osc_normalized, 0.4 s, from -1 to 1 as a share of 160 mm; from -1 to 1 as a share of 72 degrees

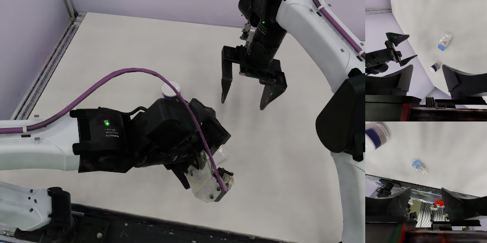R 322 -54 156, -13 18 -98, 7 -98 -19, 85. L 206 32 182, 52 -56 -65, -49 44 -76, 86. Camera -112 8 699, 54 10 -84, 17 -99 -1

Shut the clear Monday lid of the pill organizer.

done
